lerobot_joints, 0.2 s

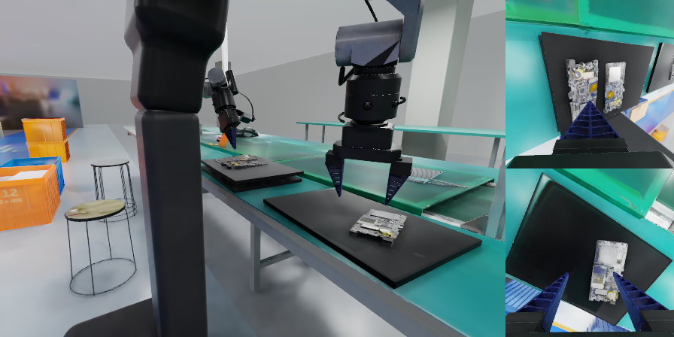R joints -30 -97 71 -110 -77 30 -88, 235 -420 62, 17 11 -98, 48 -88 -2, 87. L joints 0 38 -10 -125 57 88 60, 235 158 91, 8 -44 -90, -2 -90 44, 0. Camera -213 -724 232, 50 83 -23, 86 -52 0
{"right_j1.pos": -30.5, "right_j2.pos": -96.7, "right_j3.pos": 70.5, "right_j4.pos": -110.4, "right_j5.pos": -76.6, "right_j6.pos": 30.3, "right_j7.pos": -87.9, "right_grip.pos": 84, "left_j1.pos": -0.4, "left_j2.pos": 38.5, "left_j3.pos": -9.9, "left_j4.pos": -125.3, "left_j5.pos": 56.9, "left_j6.pos": 88.0, "left_j7.pos": 59.7, "left_grip.pos": 0}

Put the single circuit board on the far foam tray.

{"right_j1.pos": -30.0, "right_j2.pos": -97.0, "right_j3.pos": 70.8, "right_j4.pos": -108.0, "right_j5.pos": -78.4, "right_j6.pos": 30.1, "right_j7.pos": -88.4, "right_grip.pos": 83, "left_j1.pos": -0.4, "left_j2.pos": 38.5, "left_j3.pos": -9.9, "left_j4.pos": -125.3, "left_j5.pos": 56.9, "left_j6.pos": 88.0, "left_j7.pos": 59.7, "left_grip.pos": 0}
